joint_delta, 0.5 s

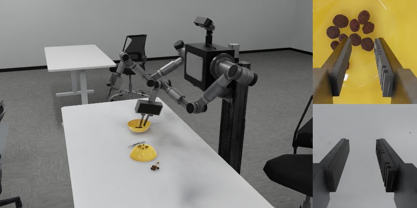R joints 145 -76 -89 -82 12 113 -3, 547 -388 153, 42 0 -91, -1 -100 0, 24. L joints -114 -124 155 -66 -2 86 21, 385 -120 42, 23 -29 -93, -97 1 -24, 21. Camera 940 1680 869, -32 -88 -34, -94 34 0

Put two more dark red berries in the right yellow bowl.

R500500500500500500500501 L493500495448495555500529
